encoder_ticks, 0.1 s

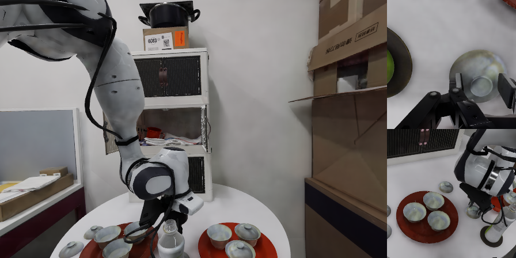R joints -3 33 -9 -135 21 166 26, 470 -131 28, -1 0 -100, 85 53 -1, 45. Camera 25 -382 459, 92 37 -6, 37 -93 -4
2010,2422,1941,515,2292,3937,2347,45

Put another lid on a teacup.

2009,2417,1943,513,2295,3937,2349,45
